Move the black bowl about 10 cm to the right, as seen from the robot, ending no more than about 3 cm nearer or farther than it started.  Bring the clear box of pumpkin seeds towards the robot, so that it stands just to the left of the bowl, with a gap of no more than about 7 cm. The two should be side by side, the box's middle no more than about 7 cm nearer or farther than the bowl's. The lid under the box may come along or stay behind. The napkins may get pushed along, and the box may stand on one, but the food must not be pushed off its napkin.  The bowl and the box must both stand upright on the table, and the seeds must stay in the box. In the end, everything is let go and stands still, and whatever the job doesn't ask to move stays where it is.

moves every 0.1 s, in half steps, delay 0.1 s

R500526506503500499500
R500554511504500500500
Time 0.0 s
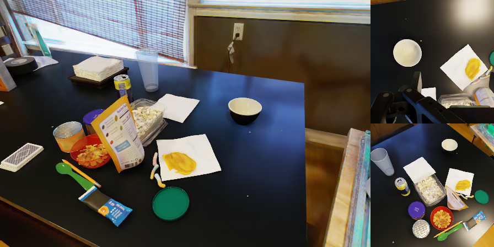C535 R543513380507600493448498414088e633444311

R498580516509500499490
R500598522512498498490
R501600524512498496492
R504600523514500497494
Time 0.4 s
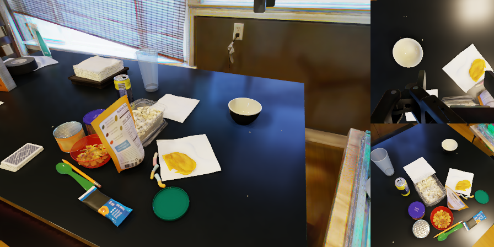C535 R542527382508600496449501414077e631444312

R501598524514500497494
R503596525513502499495
R503596525513502499494
R503596525514502497494
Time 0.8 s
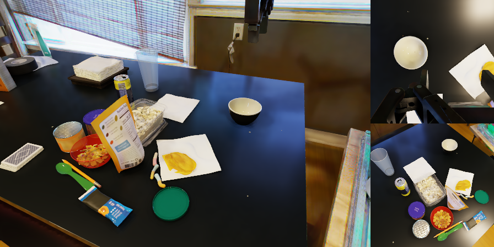C535 R542539385508600500450504414070e629443314

R503596525514502497495
R501596524514502497493
R501598526516502498493
R501596526513502499495
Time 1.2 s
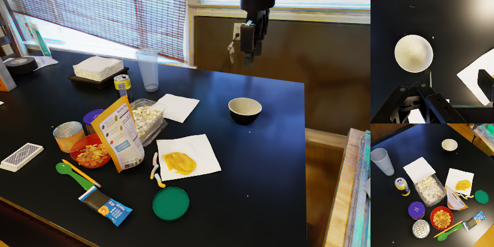C535 R542554388510599506450510414058e624442317

R501598524513500499494
R501598526513500499494
R501596526513502499494
R499594523513502499494
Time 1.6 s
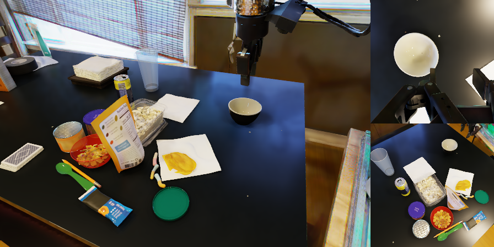C535 R542570391510599512451515414051e616442323

R499588523512502498494
R498578521512502498495
R497566518509502499500
R497546514506502500500
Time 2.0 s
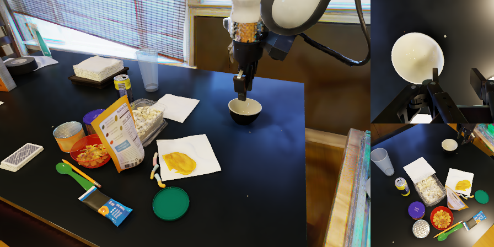C535 R542580394512598515451519415045e609443328

R497536512506502500500
R497528512506500500500
R497524512506500502500
R496522509506502502500
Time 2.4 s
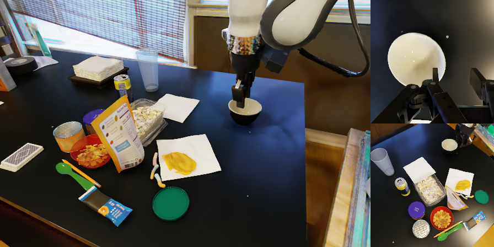C535 R542585394512598517452521415045e605444332

R498522510506502502500
R499522508506502502500
R499522508
R499518508
